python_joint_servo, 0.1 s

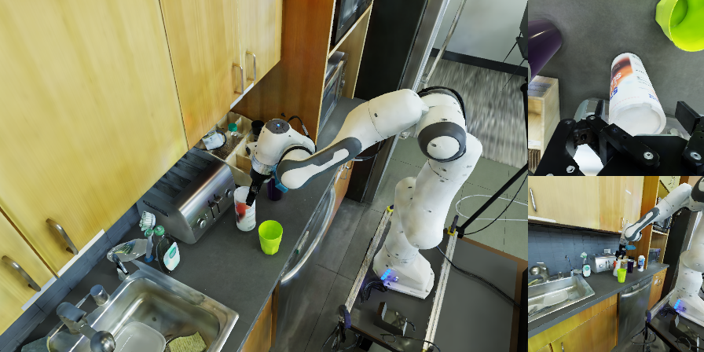R joints 24 -7 -11 -136 -3 143 3, 529 126 306, 26 6 -96, -21 98 1, 86. Camera 80 853 1282, 34 -61 -72, -88 -48 0
arm.servo_j([0.424, -0.129, -0.189, -2.377, -0.058, 2.498, 0.051])
arm.gripper.move(0.086)

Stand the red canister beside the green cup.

arm.servo_j([0.426, -0.006, -0.194, -2.313, -0.026, 2.549, 0.016])
